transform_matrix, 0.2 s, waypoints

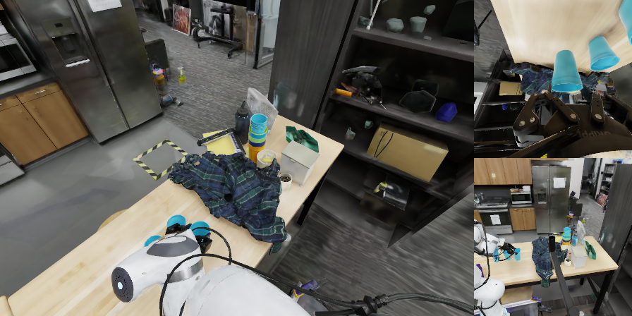R 437 -160 181, 14 -70 -70, 98 19 1, 74. Camera 142 37 904, 40 -56 -73, -80 -59 1
matrix: -0.131 0.981 0.143 0.437 0.687 0.194 -0.700 -0.160 -0.715 0.007 -0.699 0.181; gripper: 0.074

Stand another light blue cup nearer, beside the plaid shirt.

matrix: -0.144 0.979 0.146 0.435 0.696 0.205 -0.689 -0.156 -0.704 0.002 -0.710 0.124; gripper: 0.060
